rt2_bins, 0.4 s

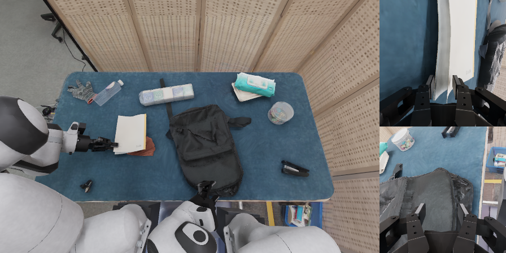R 151 -97 112, 50 -55 -67, -86 -29 -41, 51. L 319 386 41, 13 -77 -63, 21 -60 78, 30. Camera 134 2 851, 36 2 -93, 8 -100 0

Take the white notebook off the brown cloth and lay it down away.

0 128 128 128 128 128 128 101 128 128 128 128 129 127 165
